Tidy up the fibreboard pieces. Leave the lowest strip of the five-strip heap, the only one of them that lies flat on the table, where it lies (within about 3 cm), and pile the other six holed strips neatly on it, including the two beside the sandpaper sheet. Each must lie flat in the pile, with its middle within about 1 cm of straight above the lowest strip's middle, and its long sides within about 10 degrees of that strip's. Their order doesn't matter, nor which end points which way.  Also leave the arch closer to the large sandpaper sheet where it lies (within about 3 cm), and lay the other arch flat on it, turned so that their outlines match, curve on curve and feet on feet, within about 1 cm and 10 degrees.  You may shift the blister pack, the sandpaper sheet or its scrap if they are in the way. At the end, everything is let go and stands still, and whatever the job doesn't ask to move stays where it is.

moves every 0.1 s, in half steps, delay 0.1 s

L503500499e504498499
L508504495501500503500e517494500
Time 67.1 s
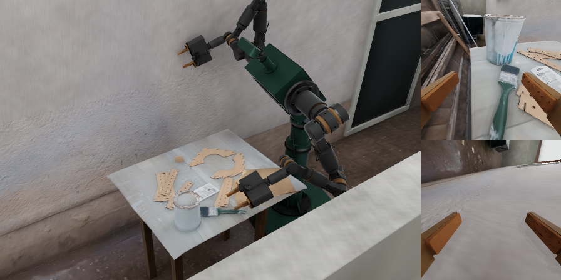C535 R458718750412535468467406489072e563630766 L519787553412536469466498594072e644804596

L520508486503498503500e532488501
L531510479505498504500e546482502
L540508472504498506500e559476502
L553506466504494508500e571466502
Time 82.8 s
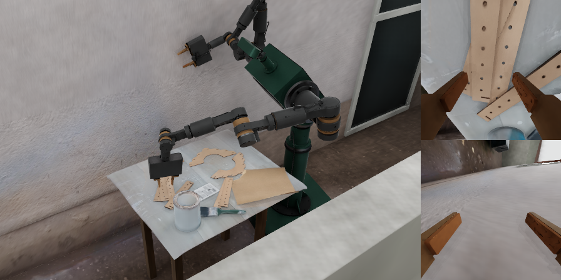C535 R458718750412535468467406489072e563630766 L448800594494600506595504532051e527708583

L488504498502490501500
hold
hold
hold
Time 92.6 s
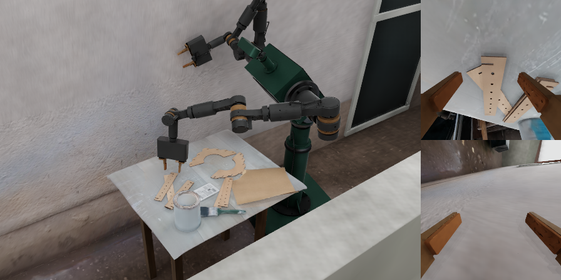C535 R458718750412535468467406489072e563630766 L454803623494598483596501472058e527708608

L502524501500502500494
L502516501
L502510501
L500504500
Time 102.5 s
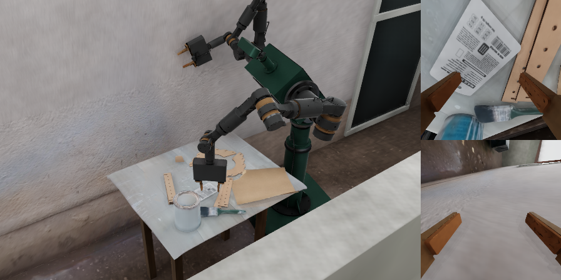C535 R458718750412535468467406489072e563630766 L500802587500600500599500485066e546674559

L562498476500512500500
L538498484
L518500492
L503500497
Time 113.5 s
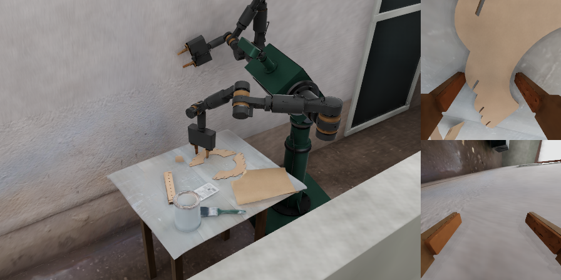C535 R458718750412535468467406489072e563630766 L488809662500600500583500444052e530694613

L500502500500500500460
L500482500500500500460
L500462500500500500460
L506452494
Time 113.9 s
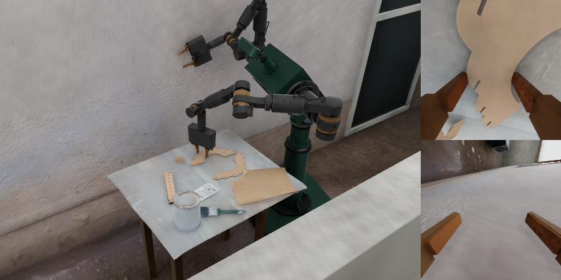C535 R458718750412535468467406489072e563630766 L488807662500600500583500444048e531692613

L512448485
L505468491
L499492497
hold
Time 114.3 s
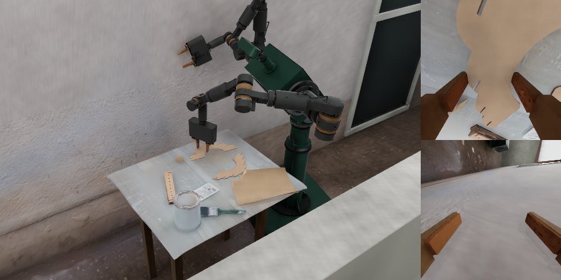C535 R458718750412535468467406489072e563630766 L489799660499600500583501444048e532685611

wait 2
L508500496500518500490
L517500495500536500490
L529498491500554500490
L536498489500570500490
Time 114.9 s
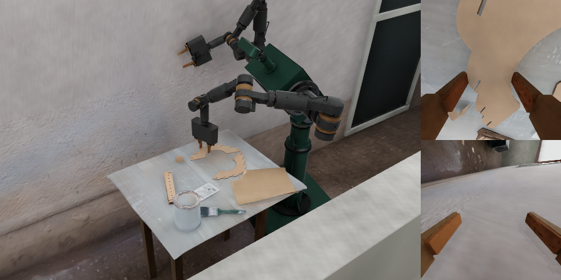C535 R458718750412535468467406489072e563630766 L492799660500600500570500428048e532685609

L538498488500572500490
L538498488501572498490
L538496490501572498490
L538496490500572500490
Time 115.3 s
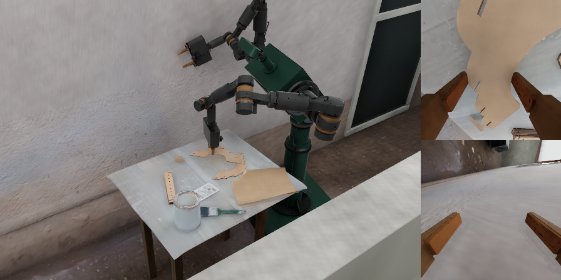C535 R458718750412535468467406489072e563630766 L500799657500600499519499402048e532683602

L538498488500572500490
L536498488501572498490
L538498490501572498490
L538498490500572500490
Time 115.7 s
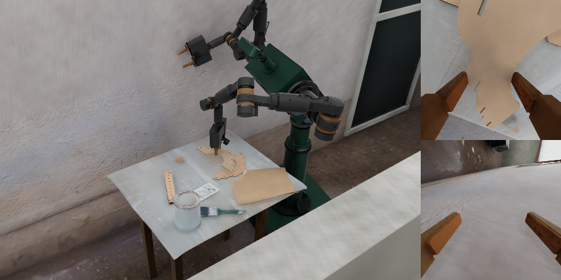C535 R458718750412535468467406489072e563630766 L508798655500600499462499407048e532682596

L538498488500572500490
L538498488500572500490
L538498490500572500490
L538498490501572498490
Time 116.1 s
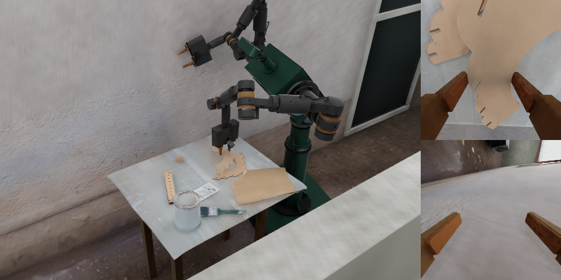C535 R458718750412535468467406489072e563630766 L517798653499600499418498443048e532682591

L541502487501572498490
L543508486500572500490
L548534479500554500490
L554558473500536500490
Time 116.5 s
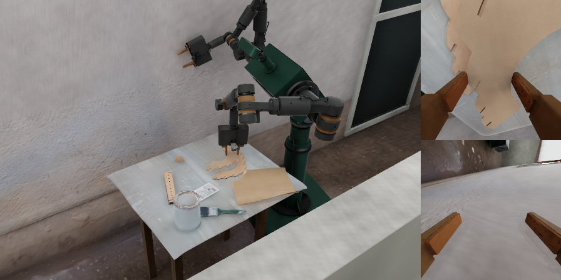C535 R458718750412535468467406489072e563630766 L526800650498600499400498494048e532683587

L549542471498518499490
L542518473
L526508482
L515506488
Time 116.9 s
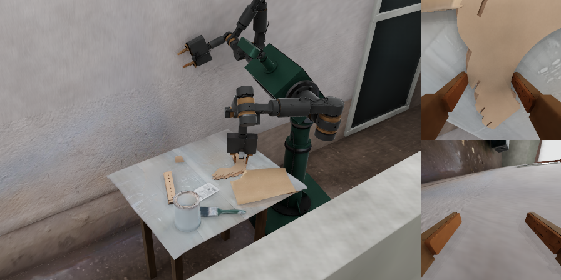C535 R458718750412535468467406489072e563630766 L536807644499600499400499506048e532685586

L506504496
hold
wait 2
L499498496
L496496492
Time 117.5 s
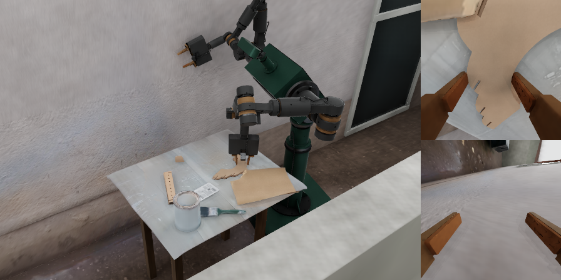C535 R458718750412535468467406489072e563630766 L537808643499600499400499506048e532685586

L498498495
hold
hold
hold
L500500500500502500519
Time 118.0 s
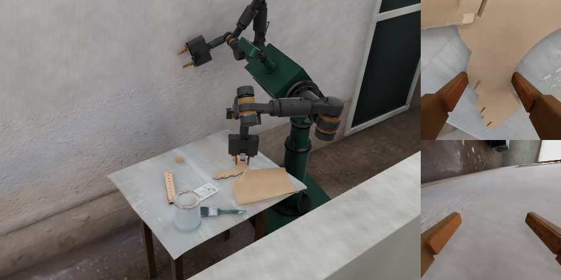C535 R458718750412535468467406489072e563630766 L537808642499600499400499506048e532685585

L500500500500502500519
L500482500500500500515
L500466500
L498432495
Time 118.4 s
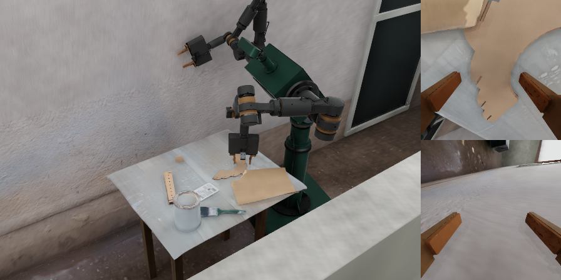C535 R458718750412535468467406489072e563630766 L537805642499600499400499506067e533682583

L497402486
L492406452
L487420423
L487434406502500501500
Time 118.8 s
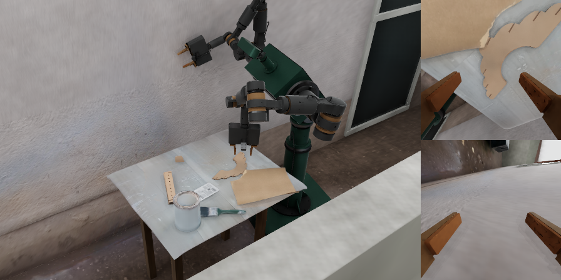C535 R458718750412535468467406489072e563630766 L537787635499600498400499507067e541673571

L486444397
L487450400502498501500
L490452405
L492464429e566482441
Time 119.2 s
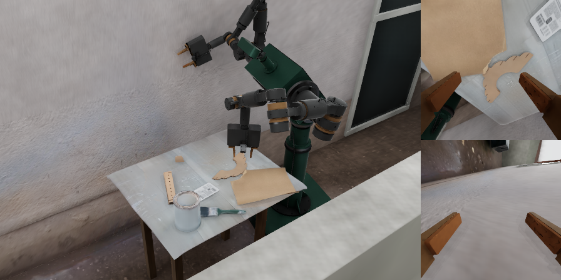C535 R458718750412535468467406489072e563630766 L534775613499600499400499507067e555668549

L494476453e548482468
L496488475
L498498495
hold
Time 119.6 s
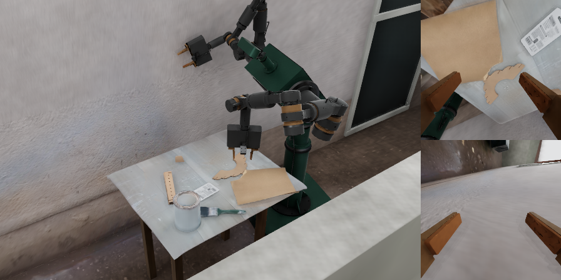C535 R458718750412535468467406489072e563630766 L533770605498600499400498507067e564666541

hold
hold
hold
hold
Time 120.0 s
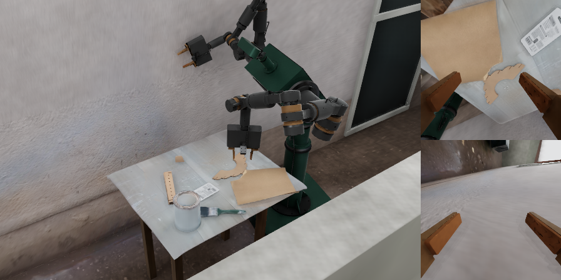C535 R458718750412535468467406489072e563630766 L533770605498600499400498507067e564666541

hold
hold
hold
hold
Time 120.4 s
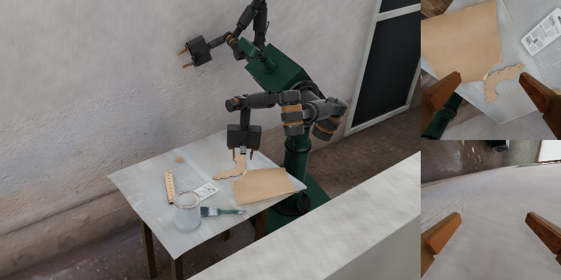C535 R458718750412535468467406489072e563630766 L533770605498600499400498507067e564666541

hold
hold
hold
hold
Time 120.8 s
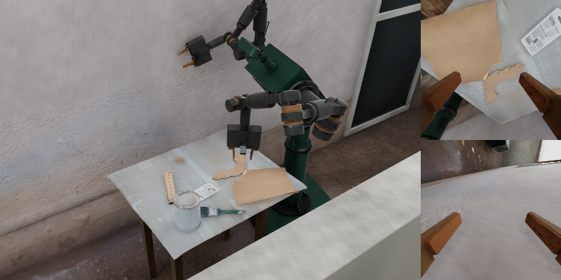C535 R458718750412535468467406489072e563630766 L533770605498600499400498507067e564666541

done
